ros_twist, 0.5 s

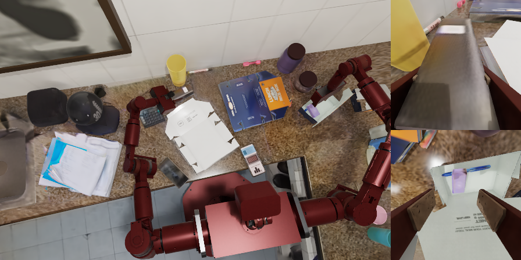R 474 -526 137, -15 -7 -99, 35 -94 1, 55. L 665 177 37, 29 -78 -56, -94 -33 -3, 42. Camera 164 163 1345, 22 -4 -98, -17 -99 0

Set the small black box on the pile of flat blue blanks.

right_twist: {linear: {x: 0.000, y: 0.000, z: 0.000}, angular: {x: 0.00, y: 0.00, z: 0.00}}
right_gripper: {position: 0.055}
left_twist: {linear: {x: -0.034, y: -0.004, z: 0.119}, angular: {x: 0.00, y: 0.00, z: 0.00}}
left_gripper: {position: 0.000}
